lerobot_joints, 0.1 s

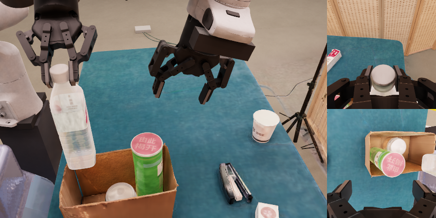R joints -4 11 20 -101 -1 93 53, 512 -111 322, -30 -4 -95, -94 -13 31, 85. L joints -36 -33 -7 -152 -75 144 49, 308 -134 391, 11 -81 -57, -99 -14 0, 29. Camera 466 -561 660, 2 77 -63, 100 -4 -1
{"right_j1.pos": -4.3, "right_j2.pos": 10.5, "right_j3.pos": 20.0, "right_j4.pos": -100.6, "right_j5.pos": -1.2, "right_j6.pos": 92.6, "right_j7.pos": 53.5, "right_grip.pos": 100, "left_j1.pos": -36.1, "left_j2.pos": -32.7, "left_j3.pos": -7.3, "left_j4.pos": -152.4, "left_j5.pos": -75.2, "left_j6.pos": 144.2, "left_j7.pos": 49.0, "left_grip.pos": 35}

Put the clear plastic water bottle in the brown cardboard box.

{"right_j1.pos": -4.3, "right_j2.pos": 10.5, "right_j3.pos": 20.0, "right_j4.pos": -100.6, "right_j5.pos": -1.2, "right_j6.pos": 92.6, "right_j7.pos": 53.5, "right_grip.pos": 100, "left_j1.pos": -36.7, "left_j2.pos": -31.5, "left_j3.pos": -7.4, "left_j4.pos": -153.2, "left_j5.pos": -77.9, "left_j6.pos": 145.2, "left_j7.pos": 51.7, "left_grip.pos": 0}
